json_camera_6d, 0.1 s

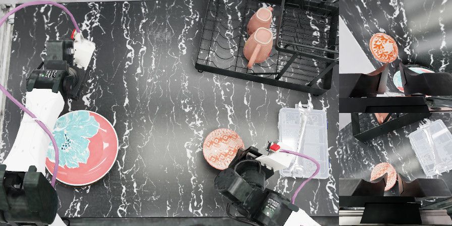R 209 109 915, 24 -67 71, 88 45 13, 35. L -286 -74 967, -13 -18 97, 90 38 19, 33. Camera 1025, 0 -25 -97
{"right": {"position": [0.209, 0.109, 0.915], "rotation": [0.403, -0.593, -0.697, 0.883, 0.451, 0.127], "gripper": 0.035}, "left": {"position": [-0.286, -0.074, 0.967], "rotation": [0.406, -0.907, -0.113, 0.905, 0.381, 0.192], "gripper": 0.033}}

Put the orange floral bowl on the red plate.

{"right": {"position": [0.209, 0.109, 0.915], "rotation": [0.402, -0.594, -0.697, 0.884, 0.451, 0.126], "gripper": 0.034}, "left": {"position": [-0.281, -0.098, 0.969], "rotation": [0.421, -0.885, -0.197, 0.906, 0.398, 0.147], "gripper": 0.034}}
